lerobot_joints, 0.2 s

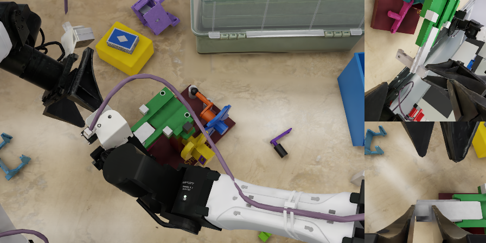R joints 69 101 68 3 23 11, 217 139 157, 62 62 -49, 71 -71 0, 25. L joints -1 113 95 -86 48 15, 290 184 174, -19 -74 -64, -8 -64 76, 89. Camera 1 1 849, 38 1 -93, 0 -100 -1
{"right_j1.pos": 68.8, "right_j2.pos": 100.8, "right_j3.pos": 67.9, "right_j4.pos": 2.9, "right_j5.pos": 22.6, "right_j6.pos": 11.3, "right_grip.pos": 27, "left_j1.pos": -0.6, "left_j2.pos": 112.5, "left_j3.pos": 94.7, "left_j4.pos": -86.0, "left_j5.pos": 48.3, "left_j6.pos": 14.5, "left_grip.pos": 99}

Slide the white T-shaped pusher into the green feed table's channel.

{"right_j1.pos": 67.6, "right_j2.pos": 100.2, "right_j3.pos": 66.8, "right_j4.pos": 3.6, "right_j5.pos": 21.2, "right_j6.pos": 10.3, "right_grip.pos": 27, "left_j1.pos": -0.6, "left_j2.pos": 112.5, "left_j3.pos": 94.7, "left_j4.pos": -86.0, "left_j5.pos": 48.3, "left_j6.pos": 14.5, "left_grip.pos": 100}
